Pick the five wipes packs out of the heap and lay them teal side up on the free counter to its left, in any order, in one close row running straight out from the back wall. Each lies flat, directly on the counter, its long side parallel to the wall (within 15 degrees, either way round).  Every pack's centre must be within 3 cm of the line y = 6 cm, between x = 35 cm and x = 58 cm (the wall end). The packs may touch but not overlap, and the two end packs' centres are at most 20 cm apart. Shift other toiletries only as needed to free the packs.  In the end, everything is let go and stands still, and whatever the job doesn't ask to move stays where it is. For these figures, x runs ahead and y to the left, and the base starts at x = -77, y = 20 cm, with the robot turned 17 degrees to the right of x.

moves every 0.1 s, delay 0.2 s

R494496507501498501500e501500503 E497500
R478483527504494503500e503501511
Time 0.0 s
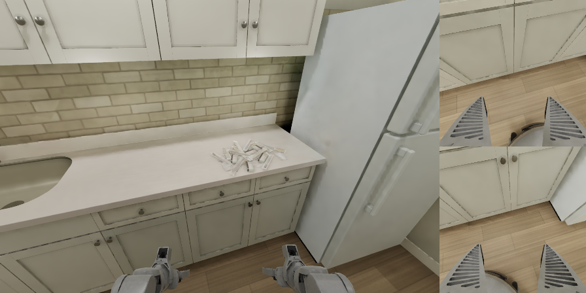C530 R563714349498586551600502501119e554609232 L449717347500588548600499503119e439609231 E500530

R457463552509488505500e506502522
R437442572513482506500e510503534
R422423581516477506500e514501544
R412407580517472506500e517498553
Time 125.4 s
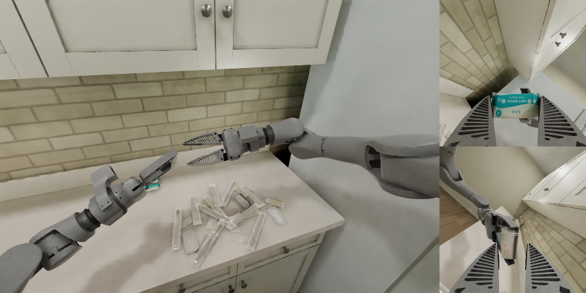C530 R473574367403512479477429567056e588557312 L467582372571478567530423443094e404594231 E500530

L501551537488493513500e504505520
L497553537488492515500e504505521
L493555536487491517500e505504523
L488555534487491518500e505504524
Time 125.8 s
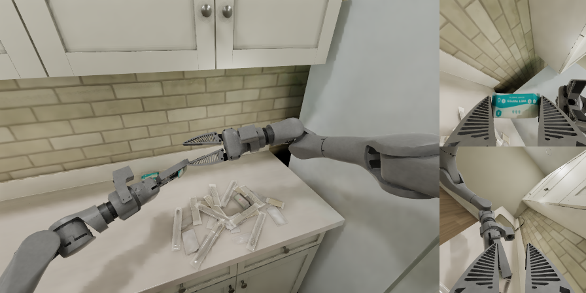C530 R473574367403512479477429567056e588557312 L467604386566505575550422462094e405596238 E500530

L482553531488490518500e505503525
L475549529489490519500e505502525
L469545525489490520500e505501526
L465539523489489520500e505501526
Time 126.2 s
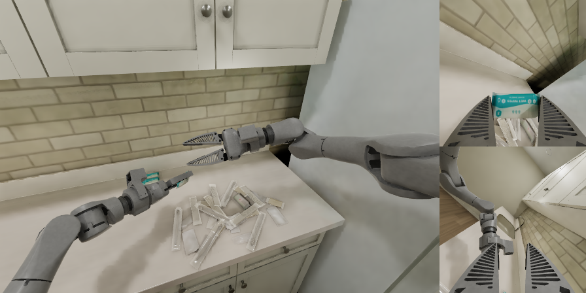C530 R473574367403512479477429567056e588557312 L460628398549536579573434485094e407597247 E500530

L461531519491489520500e505500525
L457523516492489520500e505499524
L455517513493489520500e505498524
L455509511494490519500e505498523
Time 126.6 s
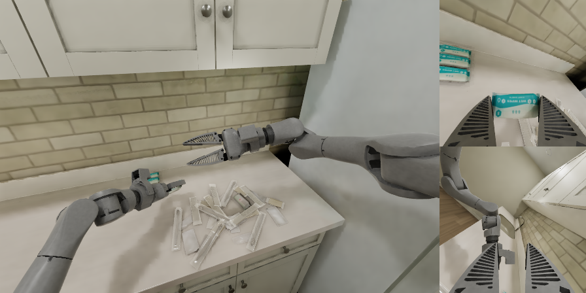C530 R473574367403512479477429567056e588557312 L444644404522559578590458506094e409597256 E500530

L457503508495490518500e505497521
L460498507496491516500e504497519
L463494505497492514500e504497517
L468491504497493513500e503497515
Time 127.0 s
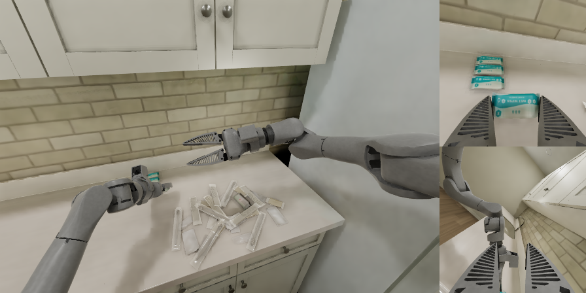C530 R473573367403512479477429567056e588557312 L427648407495567574596484522094e411596263 E500530

L475491503498494510500e503497513
L481492503499495507500e502498509
L488495502500497504500e501499505
L495497502e501500502
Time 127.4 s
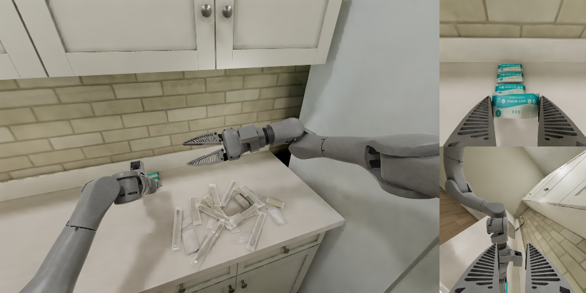C530 R473573367403512479477429567056e588557312 L416645407479568570595499530094e412595268 E500530

L497498501
L499498501
L499498501
L498499501
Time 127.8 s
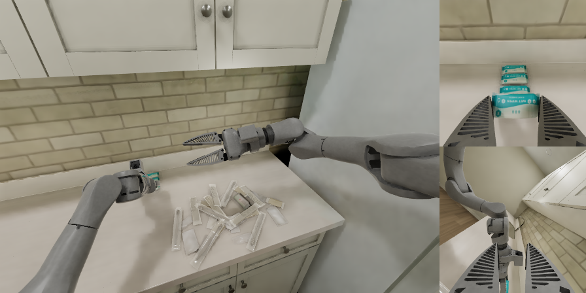C530 R473573367403512479477429567056e588557312 L415644407477567570595500531094e412595268 E500530

L498499502
L498499501
hold
hold
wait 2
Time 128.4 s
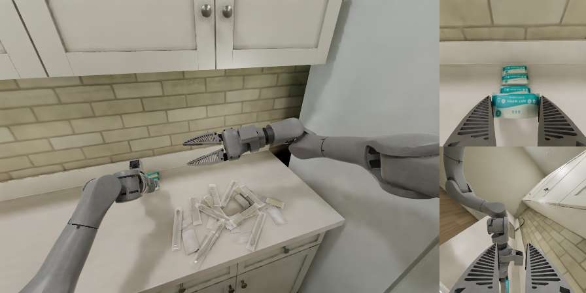C530 R473573367403512479477429567056e588557312 L414644407477567570595500531094e412595268 E500530

R498499502499501500500e500499501
R494495508496503501500e500497501
R489490516493505501500e499495503
R484486524490508502500e498492504
R480485531487510502500e498490505
R478487538484512502500e497487506
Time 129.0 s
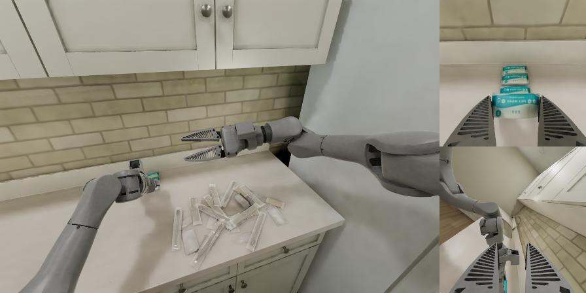C530 R470569373401508486484435575056e588555313 L414644407477567570595500531094e412595268 E500530

R477492545481515501500e497485506
R479502550479517499500e498482506
R485515552478519496500e498481506
R491528552477520493500e498479506
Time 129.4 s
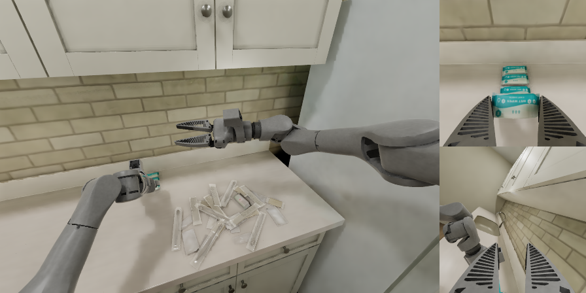C530 R462567392400504505503458591056e587550315 L414644407477567570595500531094e412595268 E500530

R499543549476521491500e497478506
R509557544476521488500e497477506
R520568534477521485500e497476505
R533577524477522482500e499475504
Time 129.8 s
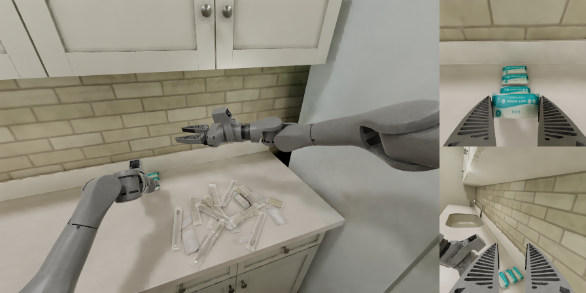C530 R462584413407521531529489595056e587541317 L414644407477567570595500531094e412595268 E500530

R545580511478521480500e499475503
R557580499480519479500e499475502
R565575488481517478500e499476501
R570567479482516478500e499478501
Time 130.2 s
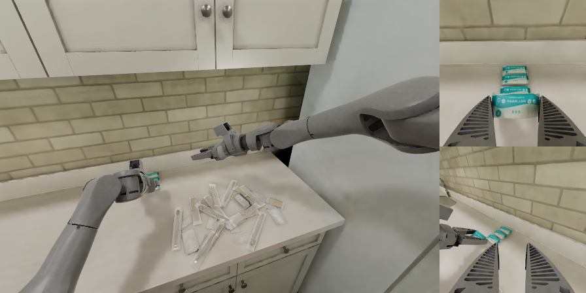C530 R481617419430556544557507582056e586532318 L414644407477567570595500531094e412595268 E500530

R571557472484514478500e499479500
R569546468486512480500e499481500
R563534469489509482500e500483499
R553524472491507485500e500487499
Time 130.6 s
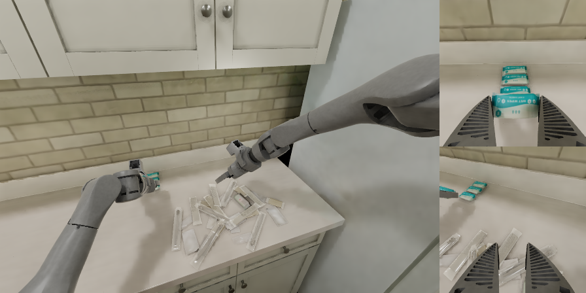C530 R509642408460583539575506566056e586524318 L414644407477567570595500531094e412595268 E500530

R539516479493505489500e499491500
R524509487496503494500e499494500
R511504495499501497500e500497500
R504501500
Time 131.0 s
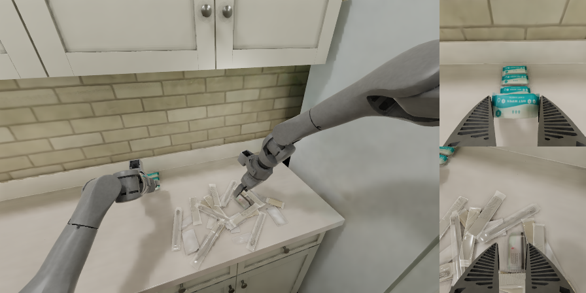C530 R525649399475591533580500560056e586520317 L414644407477567570595500531094e412595268 E500530

R502500501
R502500501
R502501501
R502501501
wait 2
R501503501500500500495 L500507501497500500500
R501506501500500500495 L500513502495500499500
R501509501500500500491 L501515503494500498500
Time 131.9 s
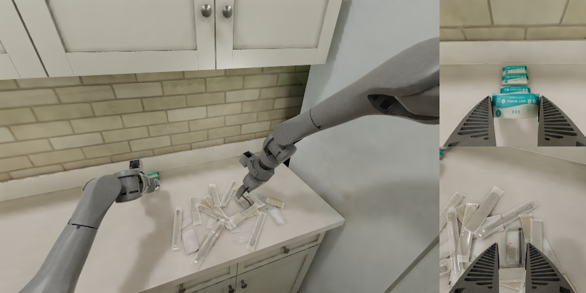C530 R526649399477591533580499559055e586520317 L414645408477568570595500531094e412595270 E500530

R500508501500500500494 L502514503495500498500
R500508501 L502513502495500498500
R500507501 L503512501495500498500
R500507501 L503511502496500498500
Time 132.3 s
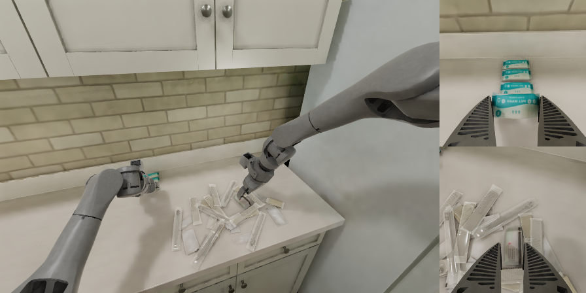C530 R526652399477592533581499559046e585521318 L413651408478573564595501532094e413593274 E500530

R500506501 L502510502497500498500
R500506501 L503510501497500498500
R500506501 L504509501496500499500
R500507500 L504508502
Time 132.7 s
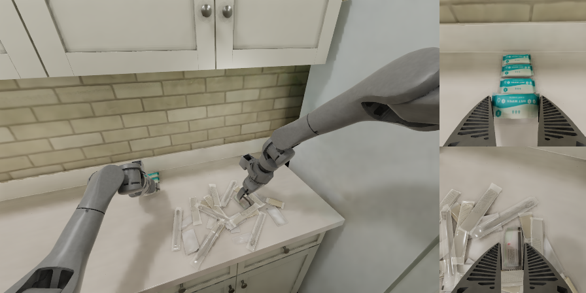C530 R526653399477592533581499559046e585523318 L413654409478577561594500533094e414592278 E500530

R500507500 L503506503
R501508500 L501505502
R501507500 L499504502
R500507500 L499504502
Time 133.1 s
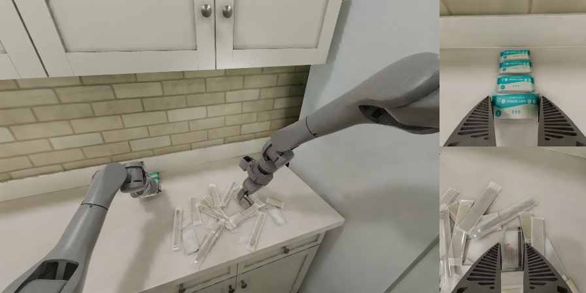C530 R526655400477592533581499559046e585524318 L414657410479578559595501532094e414591280 E500530

R500506500 L500504502
R500506500 L499504502
R500505500 L499503502
R500505500 L499503502
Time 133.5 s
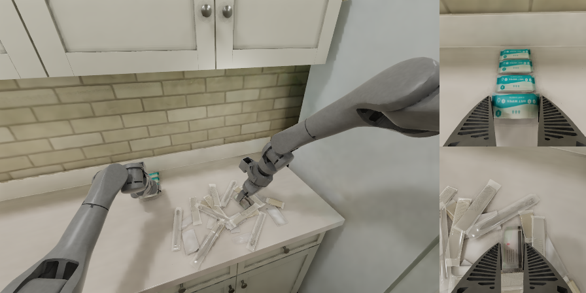C530 R526657400477592533581499559046e584526318 L414659410479578559595501532094e414591280 E500530

R500505500 L500503502
R500505499 L500503502
R500504499 L500502502
R500504500 L500502502
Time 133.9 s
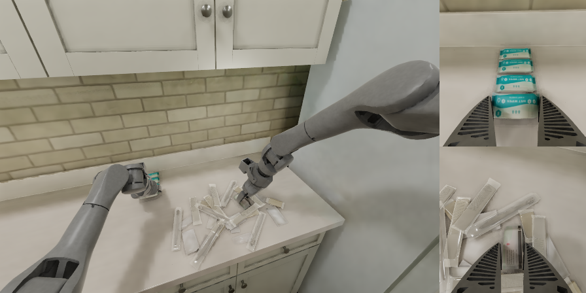C530 R526658400477592533581499559046e584527319 L413660411479578559595501532094e414590281 E500530

R501505500 L500502501
R501505500 L499503501
R500505500 L499503501
R500504500 L499503502
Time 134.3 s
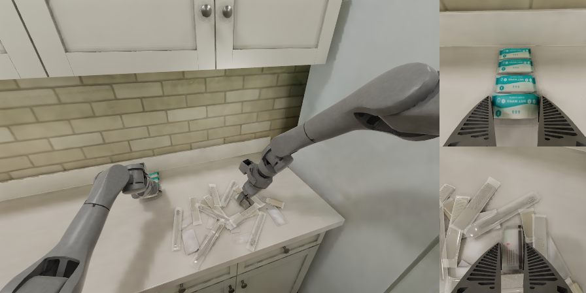C530 R527659399477592533581499559046e584527319 L413660411479578559595501532094e414590281 E500530

R500504500 L500503502
R500504500 L500502501
R500503500
R500502500
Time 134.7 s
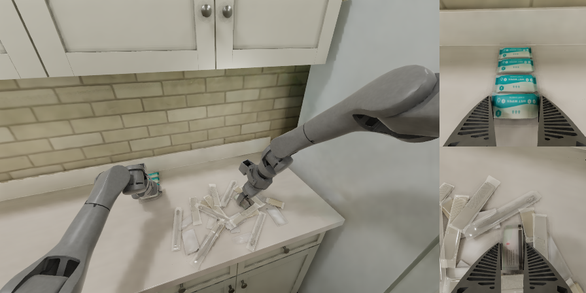C530 R526660400477592533581499559046e584528319 L413661412479578559595501533094e414590281 E500530

hold
hold
hold
hold
hold
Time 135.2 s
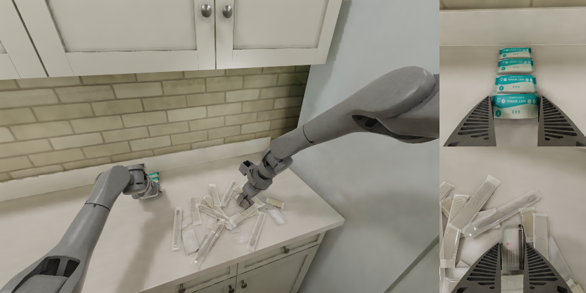C530 R526661400477592533581499559046e584528319 L413661412479578559595501532093e414590281 E500530

R500501500500500500495 L500501500500500500523
R500501500500500500495 L500501500500500500523
R500500500500500500490 L500501500500500500515
R500500500500500500490
R500500500500500500490
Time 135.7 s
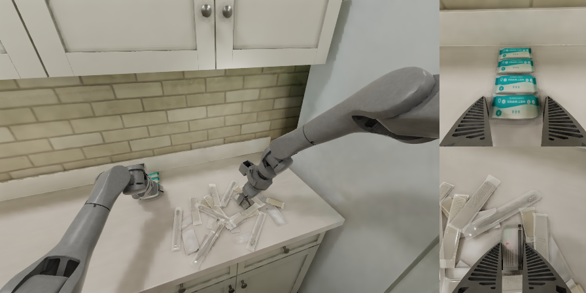C530 R526661399477592533581499559039e584528319 L413661412479578559595501533114e414590281 E500530

R500500500500500500490
R500500500500500500495
R500500500500500500495
R500500500500500500495
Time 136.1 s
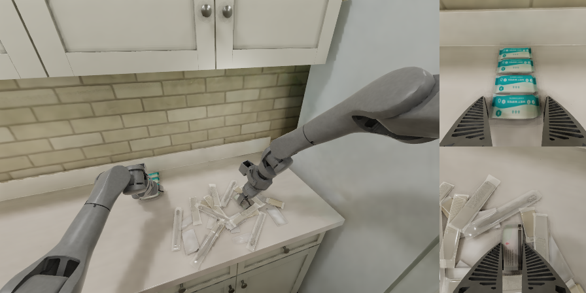C530 R526661399477592533581499559038e584528319 L413661412479578559595501533115e414590281 E500530

R500500500500500500505
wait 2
R501498500 L500498500
R501496500 L500496500
R501494501 L500494500
R500492502 L501492500
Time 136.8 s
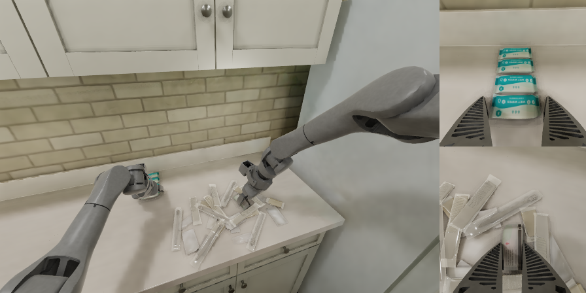C530 R526660399476592533580500559038e584528319 L413661412479578559595501533115e414590281 E500530

R501490501 L502489501
R500488500 L503487501
R500485501 L503484502
R499483501 L503482502
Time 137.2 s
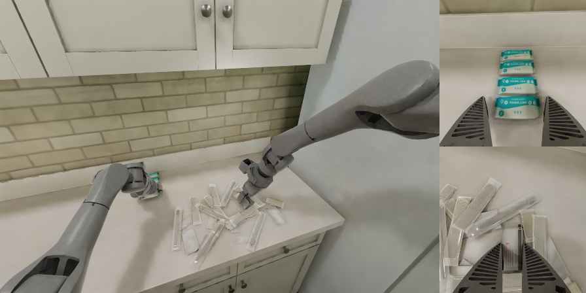C530 R527657399477592533580499560038e584525318 L412658412479578559594501533115e414590282 E500530

R499476501 L502475502
R499471501 L503469502
R494469497496502505500 L508468496505504497500
R488471491492502509500 L513469490510507495500
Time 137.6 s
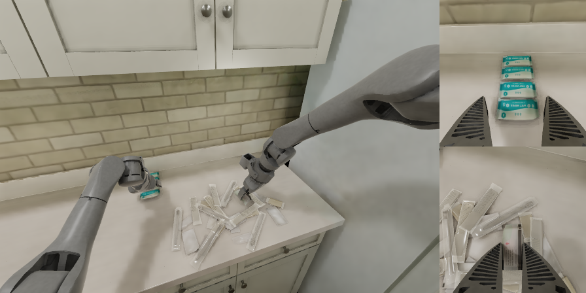C530 R527649399477592533580499560038e586520318 L412649411478578558594501533115e413590280 E500530

R483472485489502512500 L517476477512509495500
R478472481487503514500 L521479469513511494500e469506437
R476472479486503514500 L523480465514511493500e467498430
R476473479486503514500 L518480464514510494500
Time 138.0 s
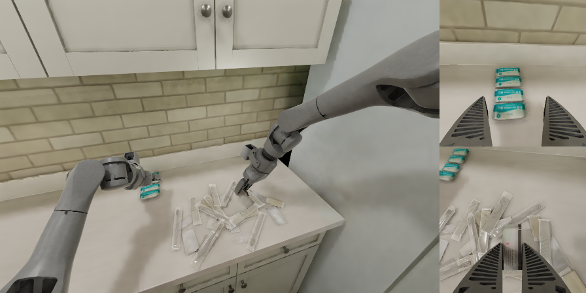C530 R520639392463591520580520556038e587517316 L420636406494568573597487520115e408592266 E500530

R476474478486503514500 L522481463514511494500
R476476477486503515500 L522482463514511494500
R475475476486503515500 L523482462513511494500
R476475476485503515500 L523482463513510493500
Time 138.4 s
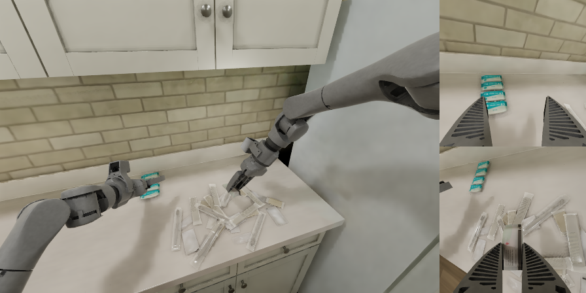C530 R510628384445584504575546548038e588519317 L428624394511549586597475501115e399590239 E500530

R475475476485502515500 L523481464513510493500
R475476477485502515500 L523481464514510493500
R474476476485502515500 L522479465514510493500
R474476476486503514500 L520478466514510493500
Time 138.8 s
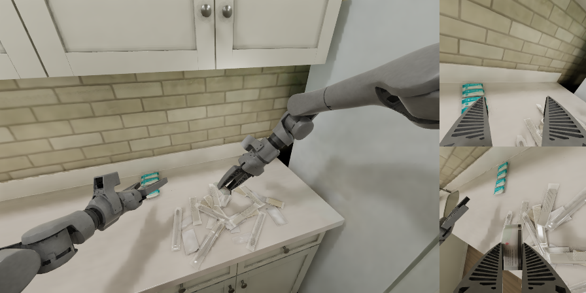C530 R500617374429570491564569534038e588523317 L438614380529528591593468480115e399586218 E500530

R474475476486503514500 L519478467514510493500
R475474475485502515500 L517478467514509492500
R475474476485502515500 L517477468514509492500
R475475476485503515500 L518477469514509493500
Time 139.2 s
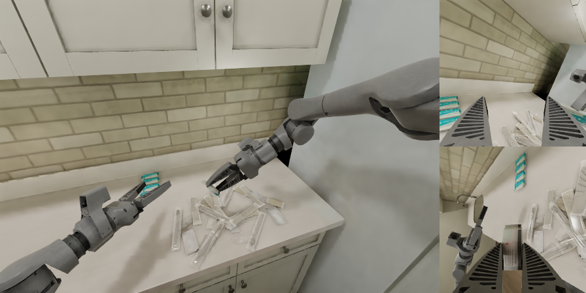C530 R490607364416551481549586517038e587529317 L447603367545505589584466459115e403584206 E500530

R475474476485503515500 L518476469515510493500
R476474476485502515500 L518475469515510493500
R476473476485502515500 L517474471515509492500
R476474476485502515500 L518471471515509492500
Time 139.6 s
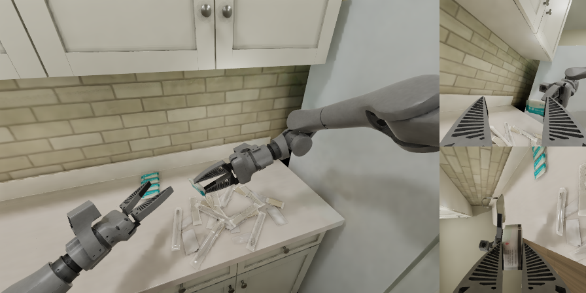C530 R480597355407529476530595498038e588535317 L456594353558482579573468440115e407586203 E500530

R478474478486502514500 L516472480514508493500
R479475481487502513500 L515473489513508493500
R483479486493501508500 L511478501508504495500
R487484491498500503500 L508483509503500498500
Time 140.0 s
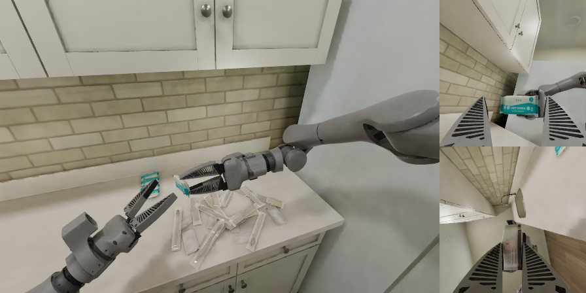C530 R471587346403506475511597479038e589538316 L464584343565462566561475425115e411590205 E500530

R491486495 L507487509
R493489497 L507491506
R496493499 L503494504
R498496501 L501497503
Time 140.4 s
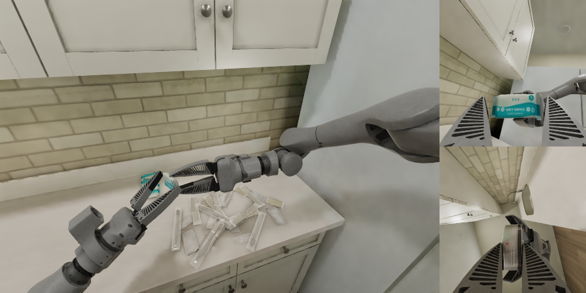C530 R467582342403503475509597478038e590538316 L467579346565459564560476424115e412593208 E500530

R499498502 L500498502
R499498502 L500499502
R500498502 L500499502
R500498502 L500499502
R500498502
R499499501
